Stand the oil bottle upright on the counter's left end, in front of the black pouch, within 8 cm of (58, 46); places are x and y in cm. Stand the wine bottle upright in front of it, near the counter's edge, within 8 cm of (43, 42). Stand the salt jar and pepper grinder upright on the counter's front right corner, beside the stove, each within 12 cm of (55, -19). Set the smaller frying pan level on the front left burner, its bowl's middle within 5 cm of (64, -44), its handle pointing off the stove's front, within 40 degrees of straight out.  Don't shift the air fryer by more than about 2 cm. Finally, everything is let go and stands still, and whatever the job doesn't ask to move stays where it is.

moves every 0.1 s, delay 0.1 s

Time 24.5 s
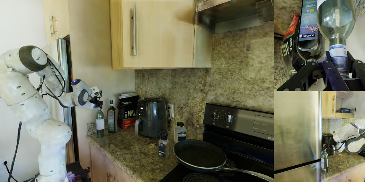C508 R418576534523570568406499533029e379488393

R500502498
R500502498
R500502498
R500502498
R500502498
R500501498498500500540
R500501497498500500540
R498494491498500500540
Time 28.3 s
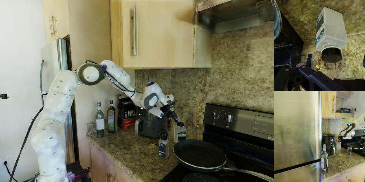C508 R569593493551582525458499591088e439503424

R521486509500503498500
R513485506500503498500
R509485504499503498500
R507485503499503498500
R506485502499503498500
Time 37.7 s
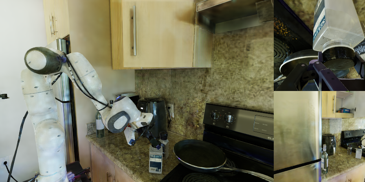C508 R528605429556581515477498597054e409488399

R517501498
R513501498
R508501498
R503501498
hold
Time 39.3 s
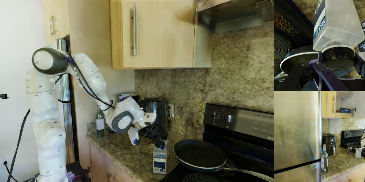C508 R533605429557581513478500598058e412488401

R489484498500500500527
R482471500501499499518
R477459502501499499510
R480458511501498501500
R485460521501498502500
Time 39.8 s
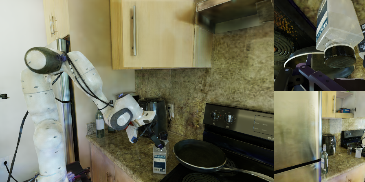C508 R529600427555583511479501598088e406487398

R497471535500497504500
R508481547500496506500
R517487553499496508500
R522489554498494509500
R527491551497493509500
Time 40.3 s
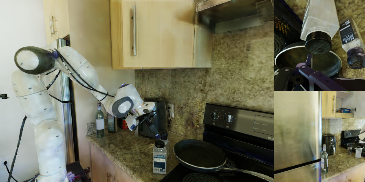C508 R528593440547587512477499597088e402487397

R530492549496492509500
R528494541497492507500
R525495534497493505500
R520496522498495502500
R515497513498496501500
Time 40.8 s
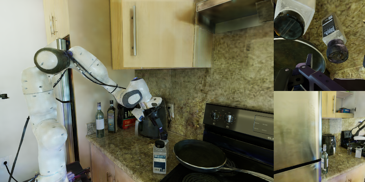C508 R533591452538592513471499596088e408488403

R511496508499497500500
R508495506
R507495507
R506495507
R505496507
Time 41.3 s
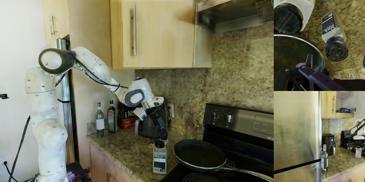C508 R535591454537592512469500595088e411488406

R504498505
R503500502
R501500500
hold
hold
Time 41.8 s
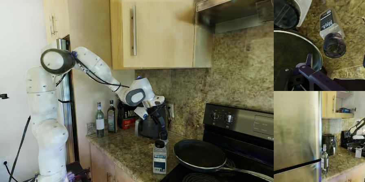C508 R537591455537592513468500595088e412488407

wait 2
R503512502
R508524505
R514539507
R520549509
R522545508
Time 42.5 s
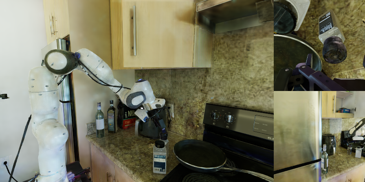C508 R538598456535593514468498595088e415490411

R521538507
R516522506
R512510504
R508502502
R506498501
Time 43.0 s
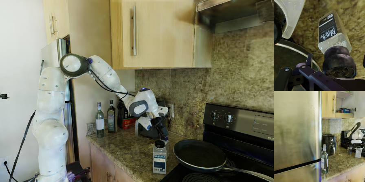C508 R542608458535593512468500595088e422493419

R504498501
R503499500
R502500500
hold
hold
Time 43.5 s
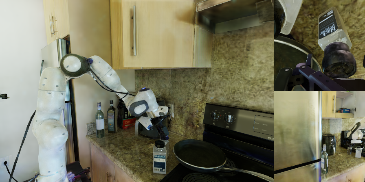C508 R543607458536592513468500595088e423493419

hold
R499501499
hold
hold
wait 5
R499499500500500500460
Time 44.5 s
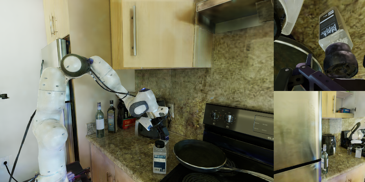C508 R543608458537592513468500595088e423493419

R499499500500501500460
R499499500500501500460
R499499500500500500460
R499499500500500500460
R499499500500500500460
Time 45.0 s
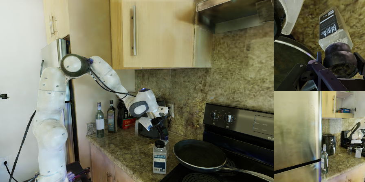C508 R543608458537592513468500595056e423493419

R499500500500500500460
R499500500500500500460
R499500500500500500460
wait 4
R499492500
R499484500
R495473500
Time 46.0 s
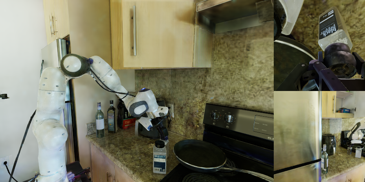C508 R543607458537592513468500595054e422493418

R492465499
R477467498
R463473497500499502490
R444483495
R430490494500498502490
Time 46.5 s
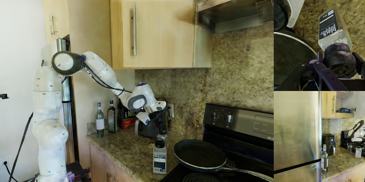C508 R539599458538592513467501594054e416490412

R425494487
R424495480
R433493466
R442492452
R458493443
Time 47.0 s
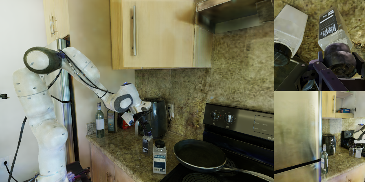C508 R513599451536592514465500594054e399487395

R471495440
R482504451
R490513460
R496518475
R502519485
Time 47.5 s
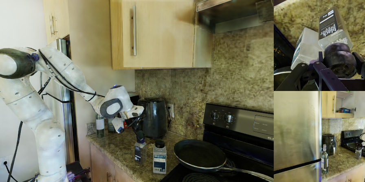C508 R504601436536592514466498594054e388489384

R505516491
R509514492
R510512492
R511509492
R511506492
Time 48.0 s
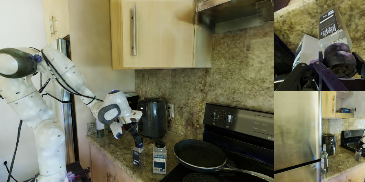C508 R502607435535592515466498594054e390488385

R511503492
R511501492
R510501491
R510501491
R510501492
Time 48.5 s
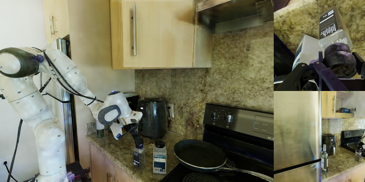C508 R503608434536592515466498594054e391488386

R508501494
R506501496
R504501499
hold
hold
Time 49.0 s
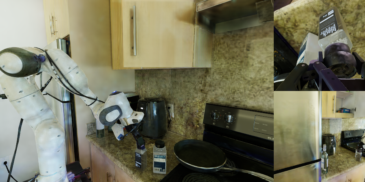C508 R505608433537592513466500594054e392488387

hold
R498500501
R498500501
R498500501
R498500501
R498500501
R498500501
R498500501
R498500501500501500534
R497499501500501500534
R494492499500501500534
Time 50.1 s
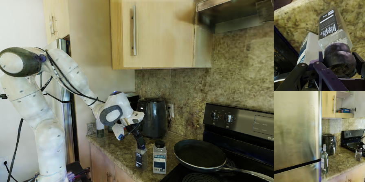C508 R506608433537592513465500594061e392488387

R492484498501501500527
R491470494502501500519
R490457491502501499510
R501455486505501499500
R512457482506501498500
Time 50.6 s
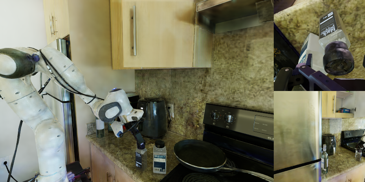C508 R504601431536593513466500594088e388489383

R533469474510500498500
R550481469512500500500
R565489466515500503500
R577494464515500505500
R583500464513502508500
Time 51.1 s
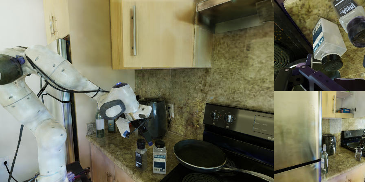C508 R519594418536589527467485593088e391491376

R566500475508502506500
R560501479505502506500e559499523
R549499486503502504500
R548501485504502505500
R546502483504503505500
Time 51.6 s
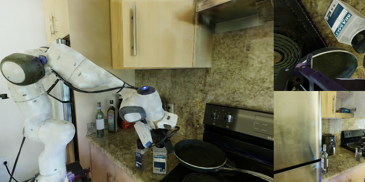C508 R538596409529589535472473592088e411493376

R557504477506504507500
R546503483506504506500
R556509482510505509500
R566517480513506512500
R575523478515507513500
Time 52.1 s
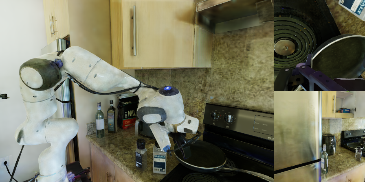C508 R555596399524590535479470593088e427500374

R580529479517508514500
R574532483516508513500
R567531487514507512500
R555525493511506509500
R545518496509505507500
